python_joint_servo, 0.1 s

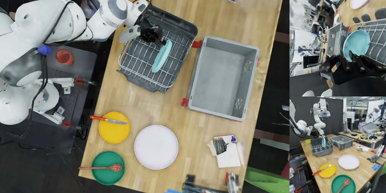R joints 36 22 15 -120 -88 124 25, 524 379 235, 81 -26 -53, -57 -13 -81, 32. Camera 523 59 1207, -1 6 -100, 97 24 0
arm.servo_j([0.628, 0.377, 0.263, -2.102, -1.537, 2.161, 0.433])
arm.gripper.move(0.032)

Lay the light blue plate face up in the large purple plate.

arm.servo_j([0.622, 0.381, 0.256, -2.102, -1.553, 2.176, 0.436])
arm.gripper.move(0.026)
